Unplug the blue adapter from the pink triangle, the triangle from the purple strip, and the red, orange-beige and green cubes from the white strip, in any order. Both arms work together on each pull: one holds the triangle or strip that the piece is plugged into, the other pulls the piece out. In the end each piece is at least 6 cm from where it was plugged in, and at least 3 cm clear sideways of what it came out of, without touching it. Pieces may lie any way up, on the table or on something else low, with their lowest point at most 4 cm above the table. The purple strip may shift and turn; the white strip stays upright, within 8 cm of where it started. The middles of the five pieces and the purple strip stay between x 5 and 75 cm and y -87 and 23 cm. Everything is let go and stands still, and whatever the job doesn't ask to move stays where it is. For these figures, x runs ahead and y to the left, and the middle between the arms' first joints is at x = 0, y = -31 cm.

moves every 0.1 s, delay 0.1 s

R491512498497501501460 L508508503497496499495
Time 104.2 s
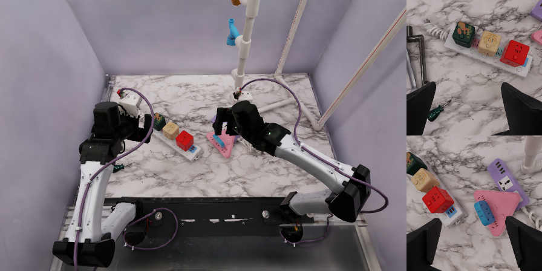C560 R518677368465553577593526524087 L439669360522555581596501473088

R481524497495502502460 L517516506493492498495
R481524497495502502460 L517516506493492497500
R477529497494504504460 L518523510490486496500
R476525500494506507460 L517526512489481495500
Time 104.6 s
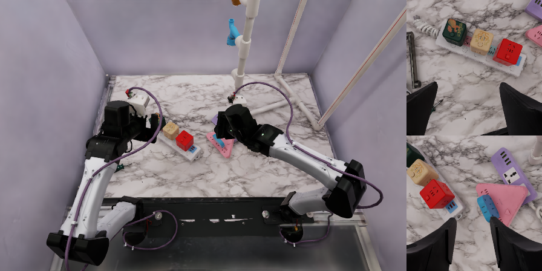C560 R513685365466560573594526523030 L445673361521561577597498475084

R478517503496507508470 L515522511491482496500
R475522503495507508492 L519521511491481495500
R473525502493508509500 L518520512490477495500
R479517503496507508500 L513514511493480496500
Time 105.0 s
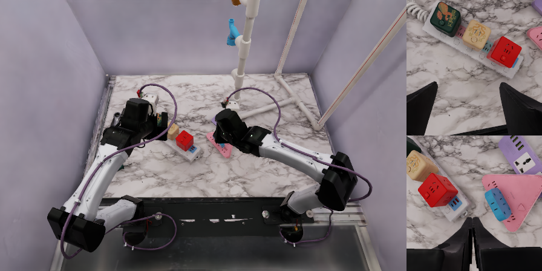C560 R508693365466563569594530518000 L451681363513570571599494487084

R477519502494508508500 L517513511492480495500
R476518503493508509500 L515510510492477494500
R471521503491508510500 L519510512490475493500
R469522503490508511500 L523516511487475493500
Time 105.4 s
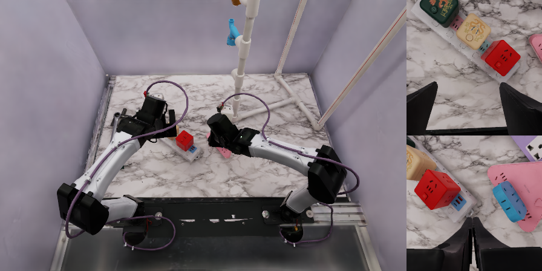C560 R502704364469570564594534508000 L459689366503578562599489508084

R467515503491508513500 L520518508486474494500
R465509504492508514500 L518516506485474494500
R466505504492507514500 L516514504485474494500
R467506504492507513500 L515513503485474494500
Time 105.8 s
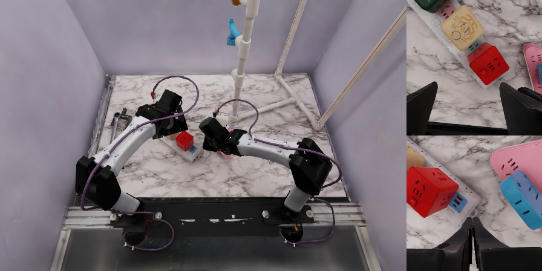C560 R496713363470576558592539497000 L465696370496588548594487531084

R471505504492506512500 L514514501484474494500
R473504504493506511500 L515514499483475494500
R475502504494505511500 L515513497483477494500
R477500504495505510500 L514512495483478494500
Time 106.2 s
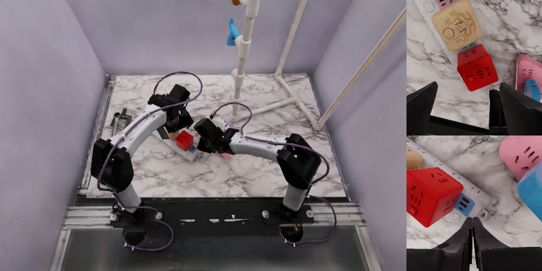C560 R492718363469579552589543488000 L470702373490594533584489554084

R481496504497503509500 L509506493487484495500
R482495505498503508500 L507505493487485496500
R482494505498503508500 L506503492488486496500
R483494506499503507500 L505502494489487497500
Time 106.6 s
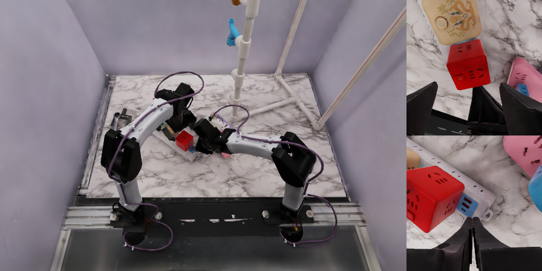C560 R489721362467581549587546483000 L474705372491597522575492566084

R484495506499503507500 L503504494489487497500
R485495506499502506500 L502504495489487497500
R485494506499502506500 L501502496490489497500
R486493506500502506500 L501503496490489497500
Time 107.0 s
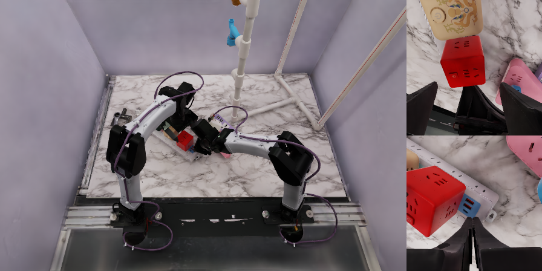C560 R488722362466582547586547481000 L475707373492599514569495572084

R489492506501502505500 L501503495489489497500
R490491506502501505500 L501501494491491498500
R491491506502501504500 L500499494493493499500
R491491506502501504500 L498497493495496500500
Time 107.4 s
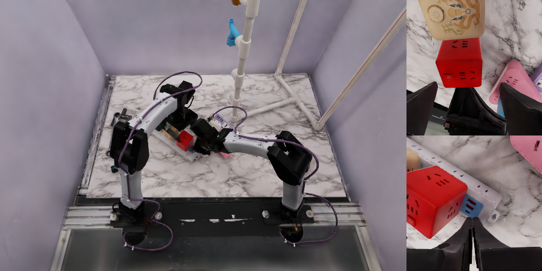C560 R487722362465581547585548480000 L477709373494600507562499578084

R492492505502501503500 L498496494496497500500
R493494504501501503500 L498496495497497500500
R496497502 L498496495497498500500
L497497496497498501500
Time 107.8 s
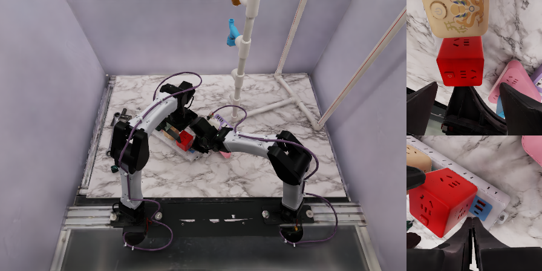C560 R485720364463579548583551479000 L477708372494600506561499579084

L498498497
L498500498
L498502499
L499502500
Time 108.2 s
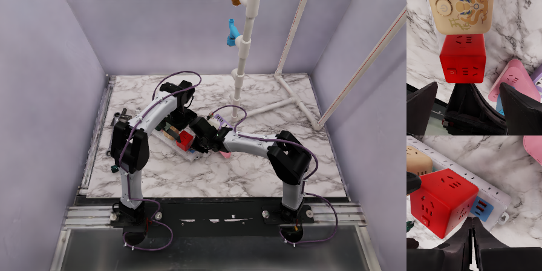C560 R485720364463580548583551479000 L476707372493600504560501580084

hold
hold
hold
hold
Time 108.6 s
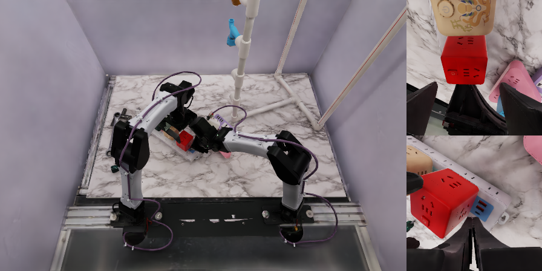C560 R485720364463580548583551479000 L476708372493600503560502580084

hold
R500505497 L499511498
R500510495 L498522496
R500516495 L497533494
R501521496 L497537497
R508525494499500496500 L499530503504501498500
R513526492497500494500 L501524506505501498500
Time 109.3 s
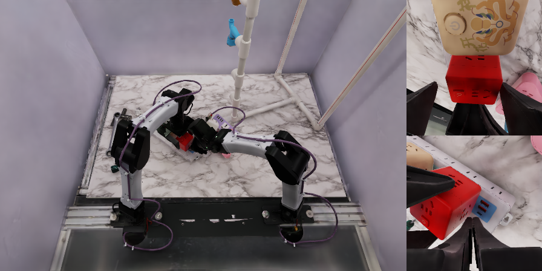C560 R483723363462579548583552480000 L474718368491600499560506580084

R515525490496500493500 L501515507505501498460
R517524489496500492500 L501508506504501498460
R519527487495500491500 L501504504503501499460
R523532485494500489500 L498503500501501500460
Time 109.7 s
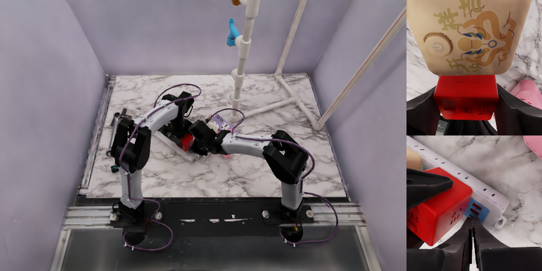C560 R484724363463580547584551479000 L475721370493600502560502580060

R525535483493500488500 L500497499501501500460
R527538481492499486500 L502490498501501500460
R529540480492499485500 L502477498
R531543478491499484500 L501464498
R532544478490499484500 L502453500503501501490
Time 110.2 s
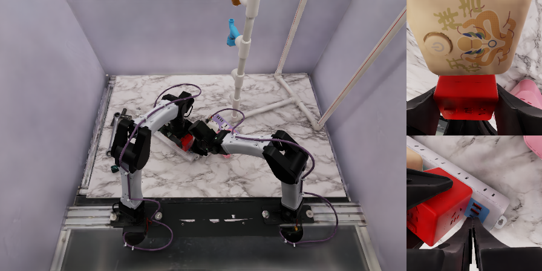C560 R484724363463580547584551479000 L475721370492600502560503580060

R533546477490499483500 L502444500505501502490
R536548476489499482500 L503440499507501502490
R535547476490499482500 L501452496506500502490
R535547476489499482500 L498465491505500505490
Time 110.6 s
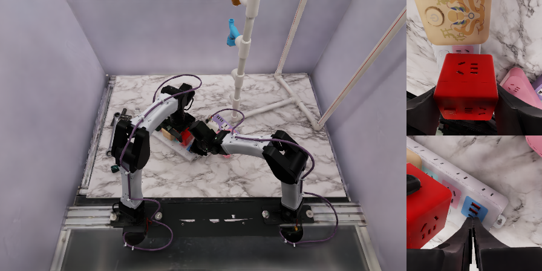C560 R484724363463580548583551479000 L476709373492600506560500580061

R535547476489499482500 L496472491505500506490
R535547476489499482500 L497472494507500506490
R535547476490499482500 L498471497509501505490
R535547476490499482500 L498470499510501504490
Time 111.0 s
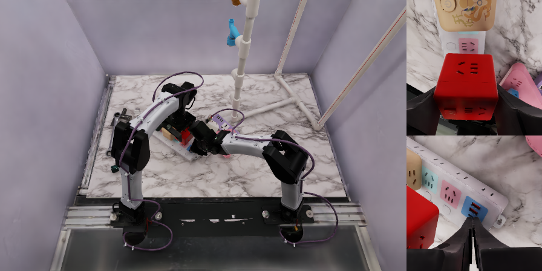C560 R484724363463580548583551479000 L476707371487599505560503580061

R535547476489499482500 L498470499510500503490
R535547476489499482500 L498471500509500503490
R535547476490499482500 L498472500509500503490
R535547476490499482500 L499475500508500503490
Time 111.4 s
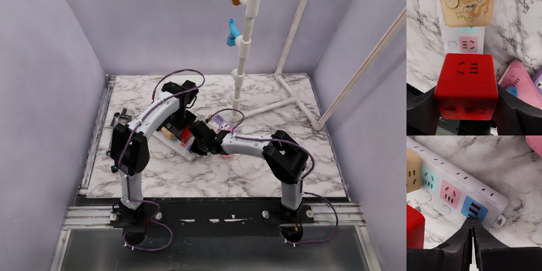C560 R484724363463580548583551479000 L475703371485598510560501580060

R535547476489499482500 L498479498507500502490
R535547476489499482500 L498481498506500501490
R535547476490499482500 L498482499506501501490
R535547476489499482500 L498482499506501501490
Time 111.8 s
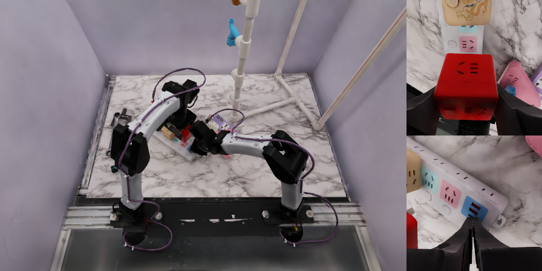C560 R484724363463580548583551479000 L475702371484598511559501580060

R535547476489499482500 L498482499506501501490
R535547476490499482500 L499483499505501501490
R535547476490499482500 L500488500504500500490
R535547476489499482500 L500495500
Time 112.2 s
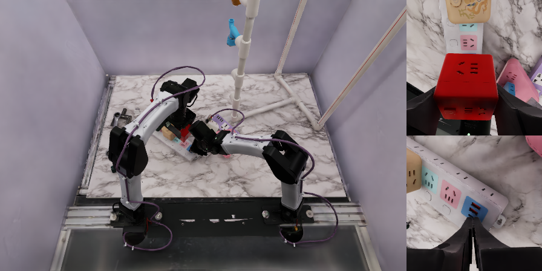C560 R484724363463580548583551479000 L475698370483597515560498580060

R535547476489499482500 L500502500
R535547476490499482500 L500504500
R535547476490499482500 L500504500
R535547476489499482500 L500504500
R535547476489499482500 L500504500
R535547476490499482500 L500504500
R535547476489499482500 L500504500
R535547476489499482500 L500504500
R535547476490499482500 L500504500
R535547476490499482500 L500504500
R535547476489499482500 L501504500
R535547476489499482500 L501504500
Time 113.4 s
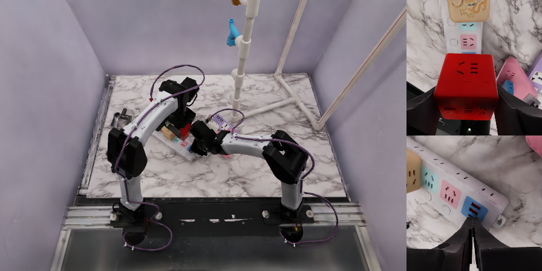C560 R484724363463580548583551479000 L475696370483597516560497580060

R535547476489499482500 L501503501
R535547476489499482500 L501503501
R535547476490499482500 L501502501
R535547476490499482500 L501502500
R535547476489499482500
R535547476489499482500
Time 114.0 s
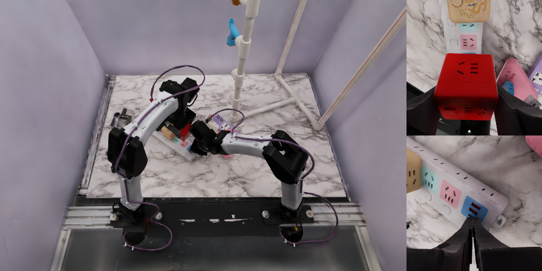C560 R484724363463580548583551479000 L475697370482597516560498580060

R527535482492499486500 L487500496502502503490
R519523487494499490500 L473500491505504506490
R518521488495500491500 L471498491506504506490
R511511493497500494500 L464487492512507507490
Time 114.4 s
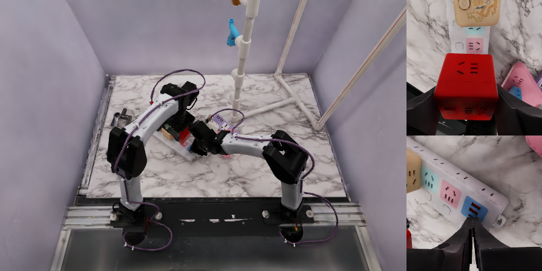C560 R484724363463580548583551479000 L471702366478597513561504579060

R504500498499500498500 L459479496517509509490
R501496500500500499500 L460483497516509510490
R501497499 L458484497518510513490
R501498499 L459487500519511515490
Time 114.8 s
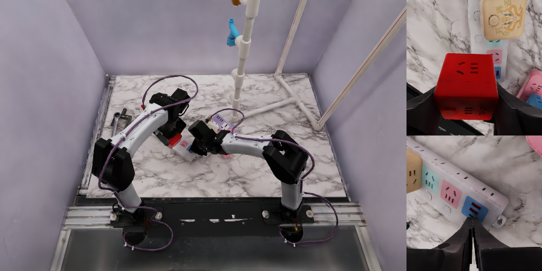C560 R483724363462579548583552479000 L461699363473593525567499574060

R503500498 L456492498521512518490
R504501498 L455492499523513519490
R504501498 L458500503523513518490
R504501498 L460507505522512518490
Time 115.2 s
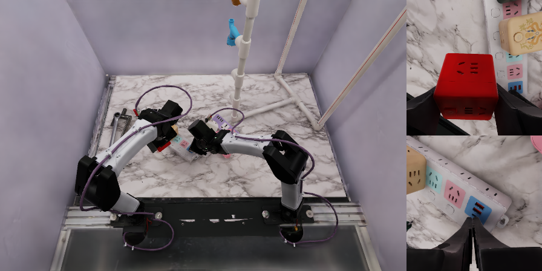C560 R483723363462579548583552479000 L450702358465585539574500567060

R504501498 L467509509520510515490
R503500499 L472513511518508513490
R502500499 L475515514518506511490
L478515514517505509490
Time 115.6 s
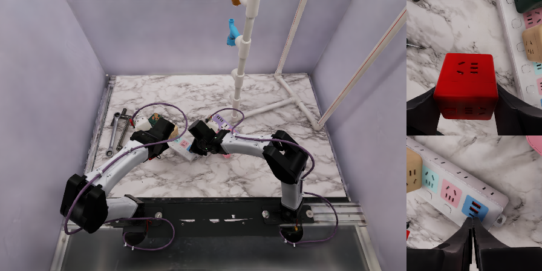C560 R484724363464580547584550479000 L439712354459574553581503558060

L481514514515504508490
L484511515515503506490
L489507517514502504490
L493505517512500503490
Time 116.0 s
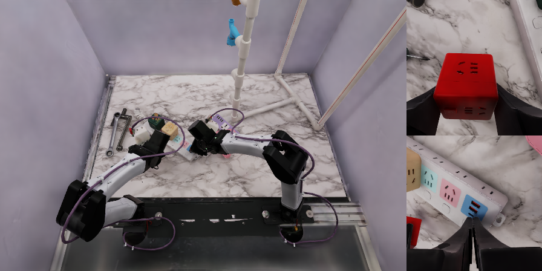C560 R484724362464581547584550479000 L435721353458570558584505555060

R495485505499499502500 L497501518511500502490
R489472510498498503500 L498501517510499502490
R489472510498498503500 L497499514508499502490
R485481512497497504500 L496501511507498502490
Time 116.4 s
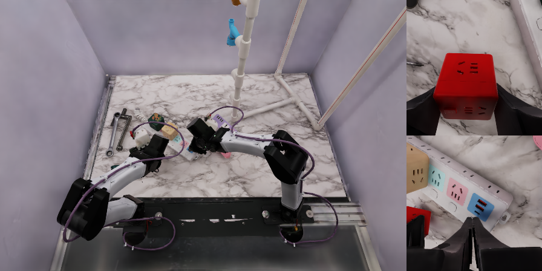C560 R480716365460579548582553480000 L434724355458566563584502554061

R488499510494496501500 L496506508504499502490
R488510511493496500500 L496507506503499502523
R487514515493496500500 L497509503501500501523
R489516513494496500500 L497508499500500501522
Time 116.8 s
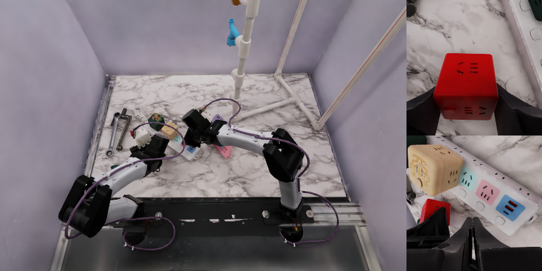C560 R474714368457579545581555480000 L434726357457563564584502555080

R490515512495496500500 L498501502
R491513510496496500500 L501481506501499498500
R493512509497497500500 L501466506500498496500
R496511508497498500500 L501461507499498496500
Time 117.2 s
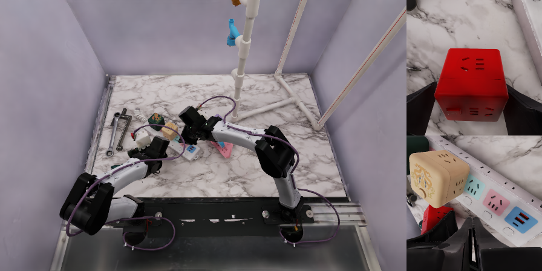C560 R471716370456579542581555481000 L433727355456564563584504555082

R498511508497498500500 L504453509498496493500
R498511508497498500500 L505456505494496493500
R498511508498498500500 L506455503490495491500
R499511507 L504467500491496493500
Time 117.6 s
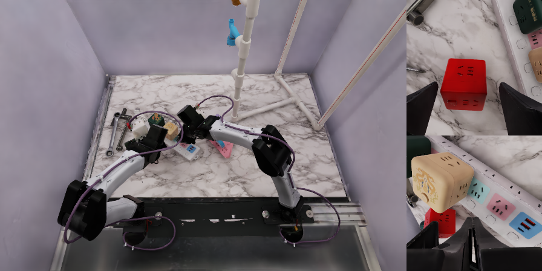C560 R469717372455580541581556481000 L435713360458567561582499557082

R499511506 L507473502487494491500
R498511508 L512476504484493488500
R498510508 L513478507486493489500
R499509507 L518481512486491486500
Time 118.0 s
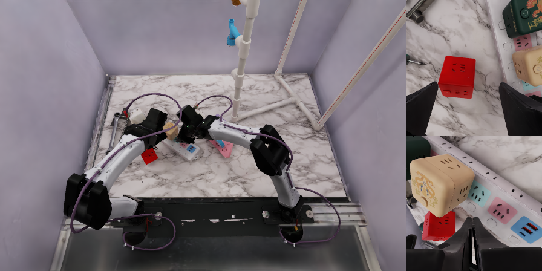C560 R468718372455580540581555481000 L438703363460576552578499562082

R501508505 L520489510483491484500
R501507505 L524495516481489483500
R501507505 L526499518482489482500
R501507505 L526502514483490483500
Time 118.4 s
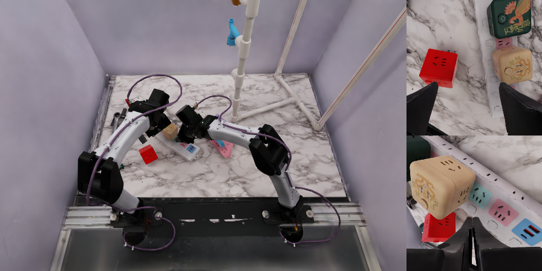C560 R468718373455580540581555481000 L444700371467587537572498569082

R502507505 L524502512484490484500
R502505503 L521502511487491485500
R500502501 L520502510488492487500
L517502508490493488500
